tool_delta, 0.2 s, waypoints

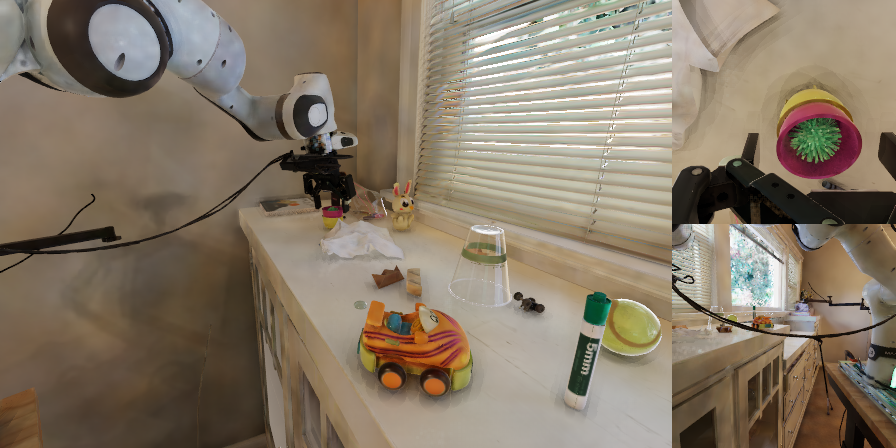R -13 213 877, 13 97 19, -83 0 55, 88. Camera 263, 0 28 96, 100 1 0

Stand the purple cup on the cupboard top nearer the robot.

R500500500500500500497
